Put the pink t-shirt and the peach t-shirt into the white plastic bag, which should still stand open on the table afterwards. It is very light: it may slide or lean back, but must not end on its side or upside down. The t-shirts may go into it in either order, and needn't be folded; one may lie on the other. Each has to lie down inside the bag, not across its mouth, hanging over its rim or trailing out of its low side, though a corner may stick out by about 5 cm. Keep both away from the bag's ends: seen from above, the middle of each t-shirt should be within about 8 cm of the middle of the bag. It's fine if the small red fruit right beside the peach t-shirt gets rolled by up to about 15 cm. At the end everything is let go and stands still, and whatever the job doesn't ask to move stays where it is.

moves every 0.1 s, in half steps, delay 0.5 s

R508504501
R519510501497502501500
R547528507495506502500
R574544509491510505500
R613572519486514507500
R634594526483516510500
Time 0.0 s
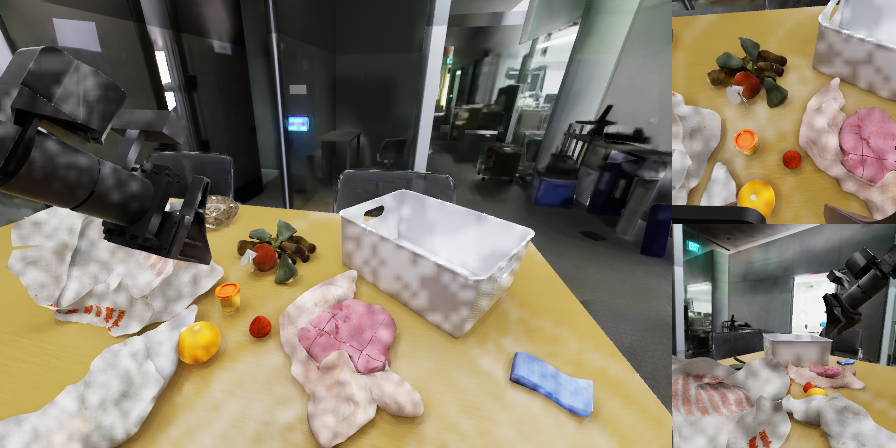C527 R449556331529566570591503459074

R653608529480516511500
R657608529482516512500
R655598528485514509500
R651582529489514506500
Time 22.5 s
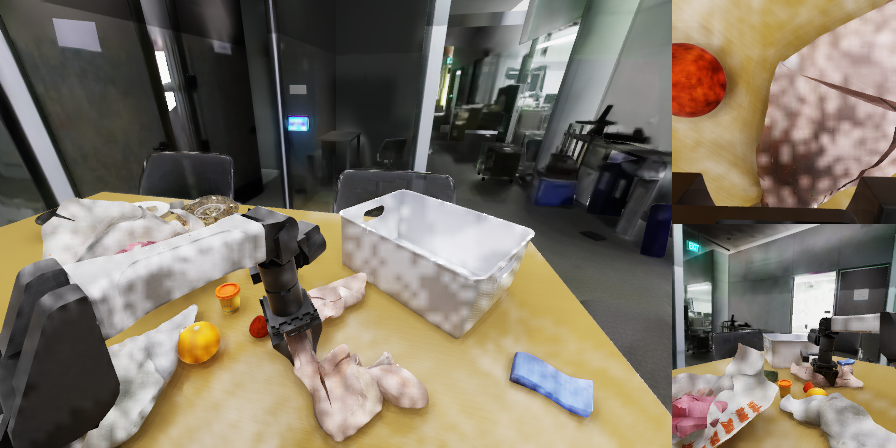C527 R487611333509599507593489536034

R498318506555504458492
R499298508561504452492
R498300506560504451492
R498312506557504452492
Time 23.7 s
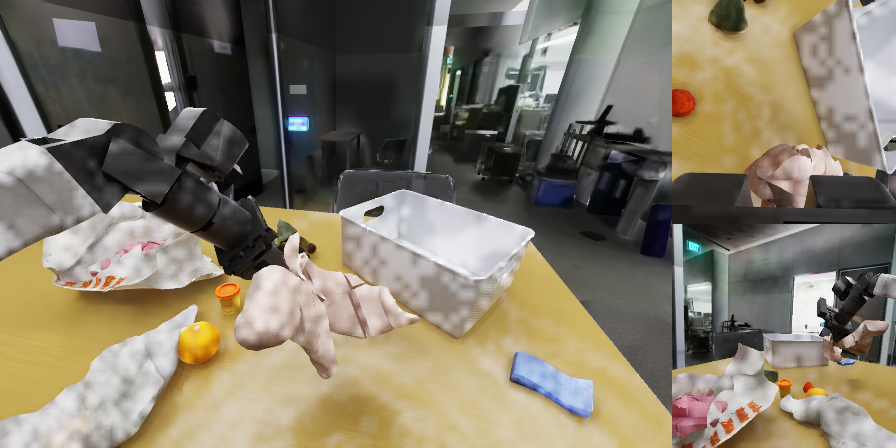C527 R485564332543574552580442517008

R490438498519500486492
R492446494515500489492
R490450492515500491492
R490452492515500491492
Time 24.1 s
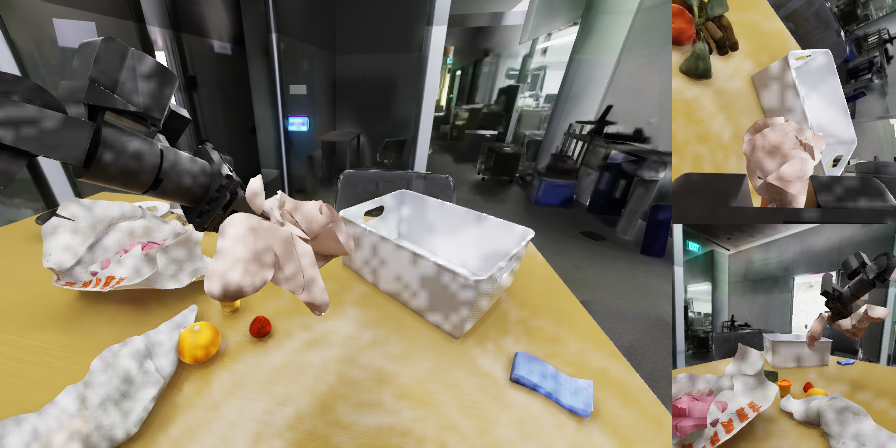C527 R478542336550552569568427506008

R490452492515500491492
R490452492515500491492
R492454492513500490492
R494464493509500493492
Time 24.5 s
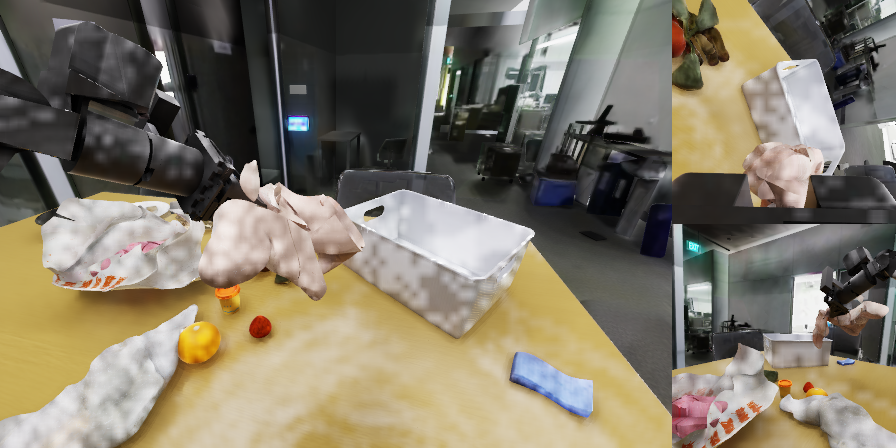C527 R478539338551548572566425504008

R499480497506500496492
hold
R503510503
R503514503
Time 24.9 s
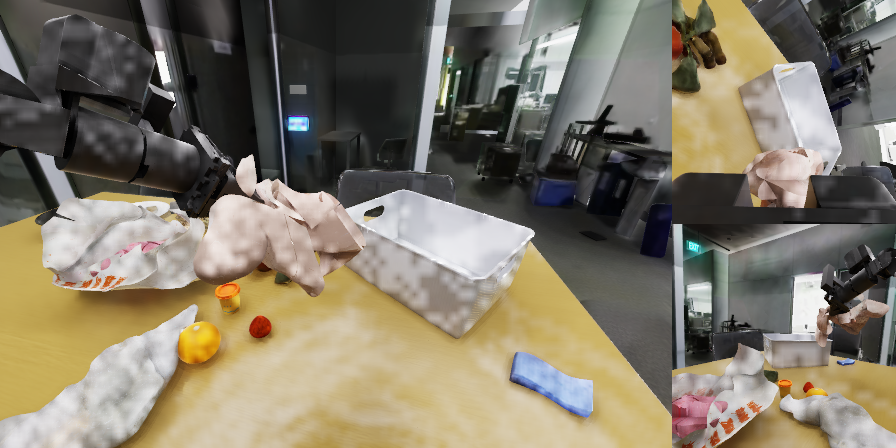C527 R477537337551545573564423502008

R503514503
R503514503
R501514503
R501514503
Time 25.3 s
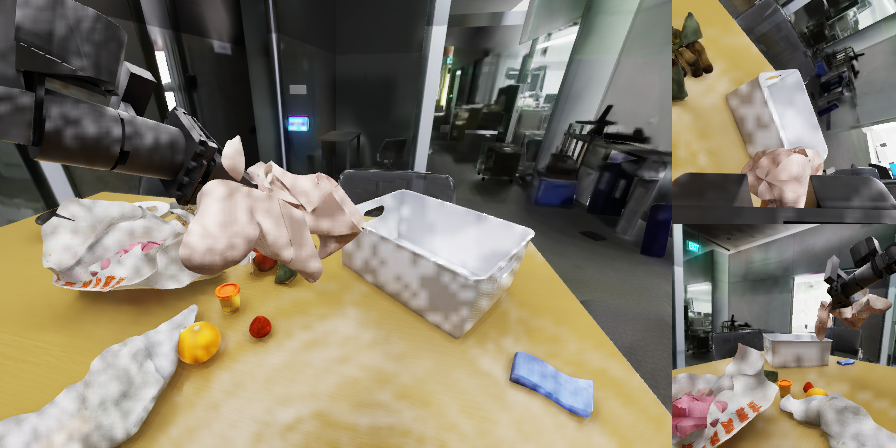C527 R476531336553539575562421497008

R501514503
R501512503
R501510503
R501508503
R501508503
R499508502
R500506500
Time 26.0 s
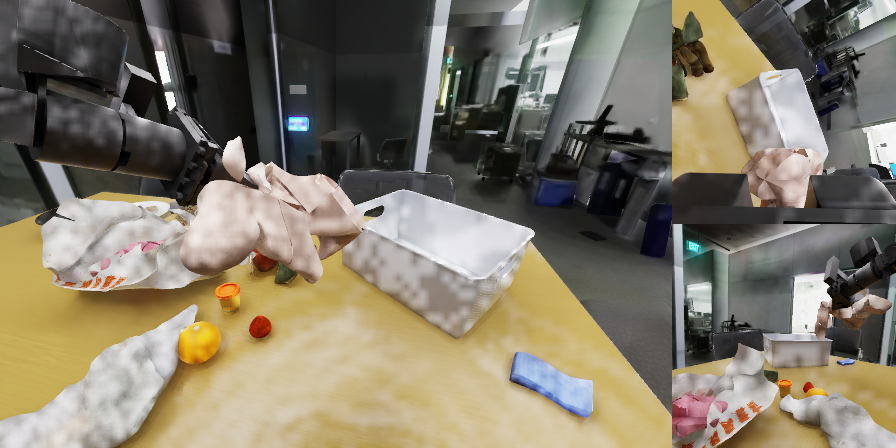C527 R476532336553540575562421498008

hold
hold
hold
R490496504500498500492
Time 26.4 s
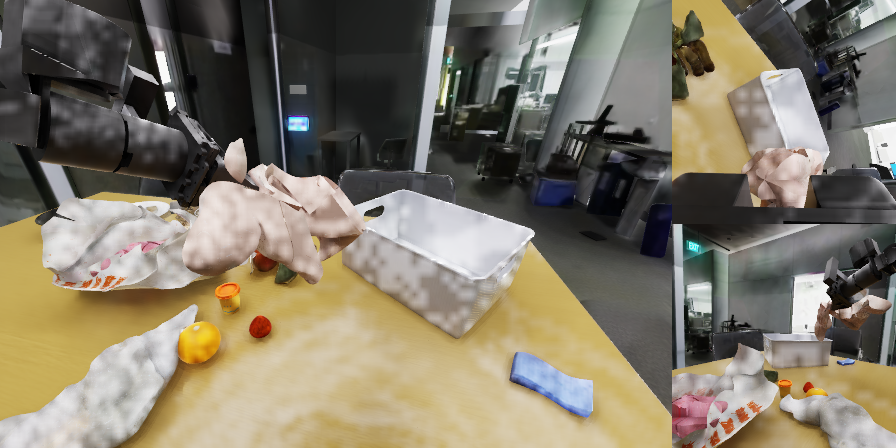C527 R476532337553540575562422498008

R482492507503496499492
R460480518508488497492
R439468526513482495492
R408448537521474491492
R384426544531466489492
R364406549538460488492
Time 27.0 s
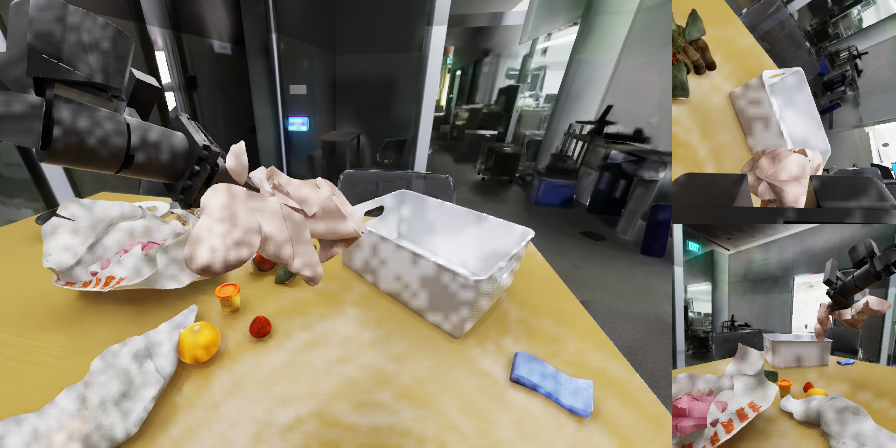C527 R476533337552541575562422499008

R357398551544458488492
R355404556543456490492
R353416560542454494492
R352428564538450497492
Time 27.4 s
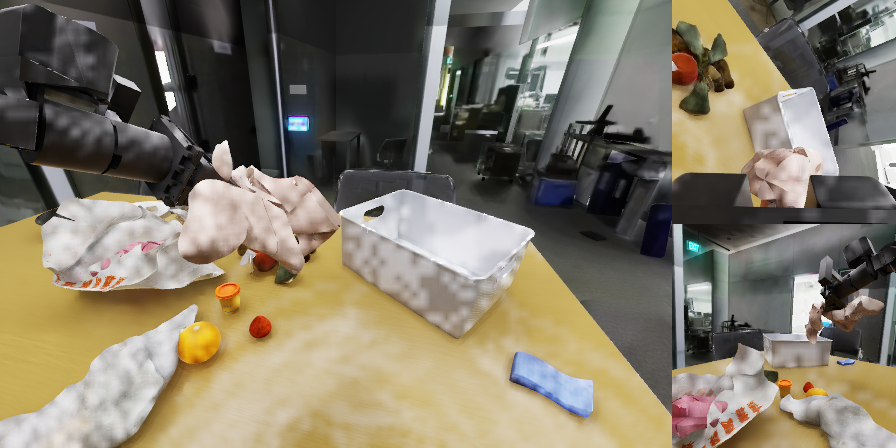C527 R465534344543541581562422507008

R350436567538448498492
R345446574535444499492
R342458581532440502492
R338474586529436503492
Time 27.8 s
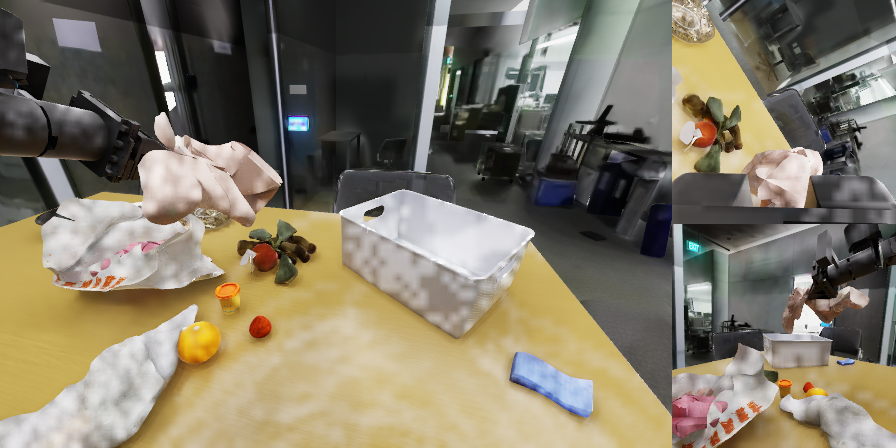C527 R441525354521527594556418510008

R335480583526434505492
R338480575526436505492
R344476567526436506492
R369462549527446507492
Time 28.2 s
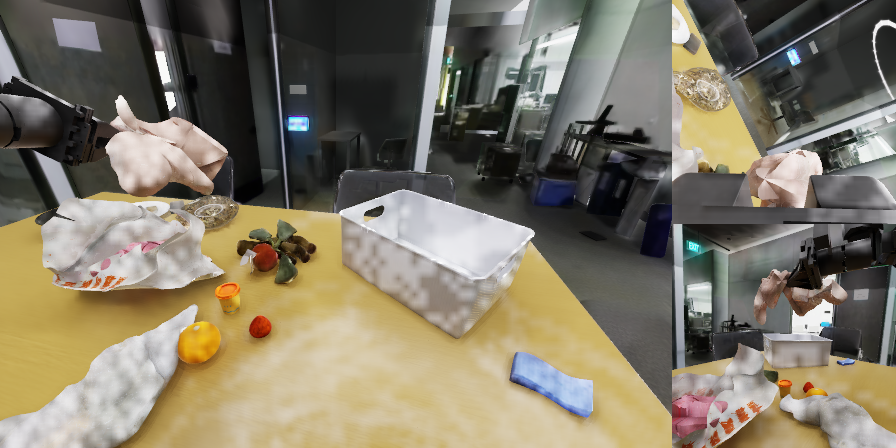C527 R417519364494514599552416515008

R392446535529454508492
R427432515529468508492
R449426502527476509492
R473432493523486507492
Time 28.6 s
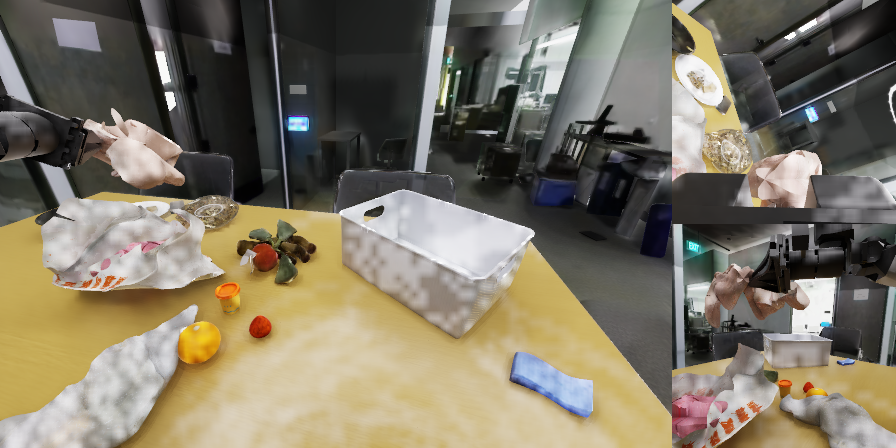C527 R392524379463509592547416527008

R486440492519492506492
R492450494516496504492
R494454493513496505492
R494456493513496505492
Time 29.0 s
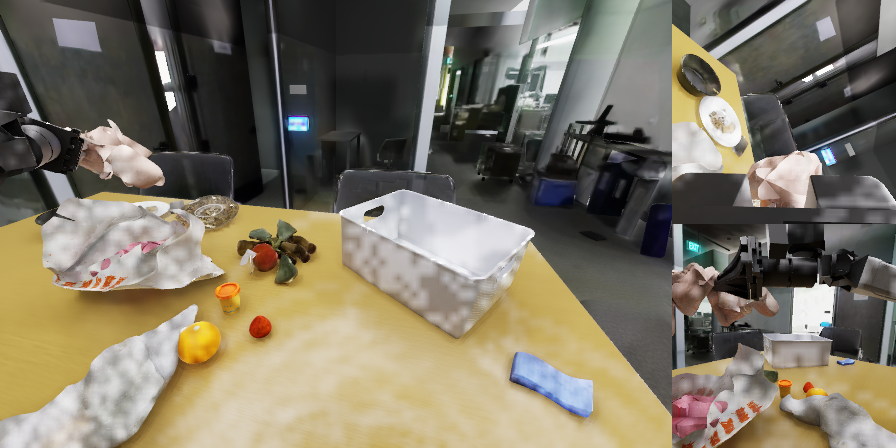C527 R377527388444505583543416534008

R493460495513498505492
R495466496511498505492
R497474497507500503492
R499486497
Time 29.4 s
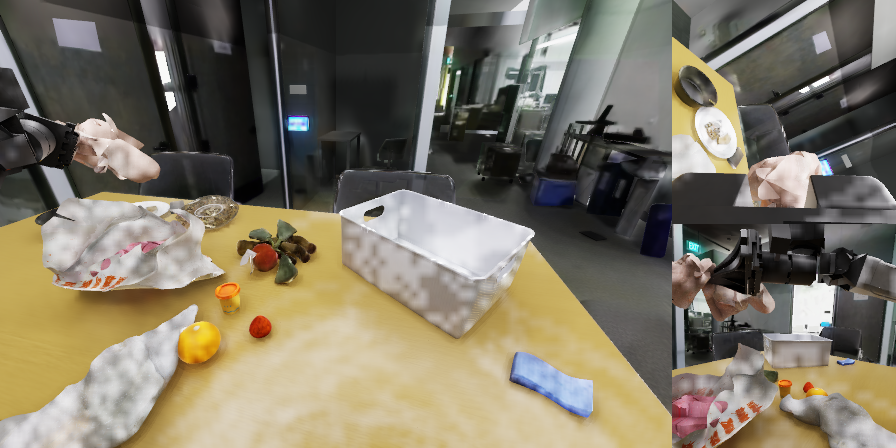C527 R375524388441502581542415533008

R500496500
R499506502
R499508502
R501508503
